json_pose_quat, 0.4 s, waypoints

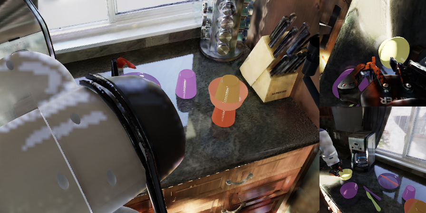R 418 111 95, 23 13 -97, 83 49 26, 44. Camera -201 -12 860, 67 -20 -72, -29 -96 0
{"arm": {"position": [0.418, 0.111, 0.095], "rotation": [0.066, 0.494, 0.859, 0.114], "gripper": 0.044}}

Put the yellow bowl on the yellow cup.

{"arm": {"position": [0.428, 0.116, 0.049], "rotation": [0.066, 0.493, 0.860, 0.112]}}
